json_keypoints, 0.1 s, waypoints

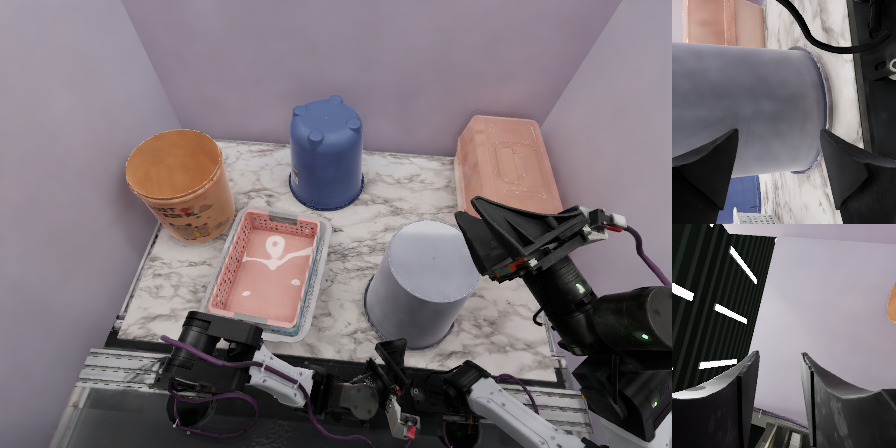R 124 -172 584, 78 55 28, 23 16 -96, 38. L 61 -158 102, 48 -83 -28, -41 7 -91, 79. Camera -137 -14 939, 54 3 -84, 8 -100 2
{"right": {"points": [29.7, -238.1, 549.6, 117.0, -176.4, 611.3, 130.5, -167.1, 556.2]}, "left": {"points": [3.7, -57.7, 135.3, 40.8, -154.4, 57.1, 81.6, -160.9, 146.6]}}

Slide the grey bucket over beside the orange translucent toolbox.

{"right": {"points": [30.0, -238.3, 549.4, 117.1, -176.6, 611.3, 130.6, -167.3, 556.3]}, "left": {"points": [29.9, -6.5, 156.2, 46.0, -108.4, 84.0, 97.9, -111.3, 140.2]}}
